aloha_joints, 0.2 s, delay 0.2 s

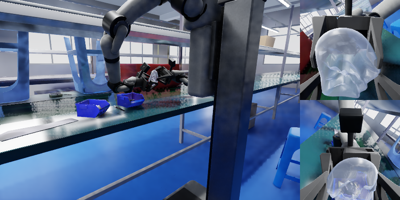R joints 30 31 -11 -128 -1 -32 -68, 286 48 170, -1 100 0, 86 1 50, 63. L joints -37 49 -81 -76 3 -70 -8, 299 52 140, 1 -100 -1, -88 0 -48, 67. Camera -455 676 237, 76 -61 -21, -62 -78 0
[-0.642, 0.849, -1.412, -1.330, 0.058, -1.218, -0.139, 0.75, 0.524, 0.534, -0.196, -2.231, -0.019, -0.556, -1.186, 0.69]

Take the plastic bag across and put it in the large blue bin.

[-0.644, 0.848, -1.413, -1.333, 0.061, -1.216, -0.140, 0.70, 0.524, 0.534, -0.196, -2.231, -0.018, -0.556, -1.186, 0.96]
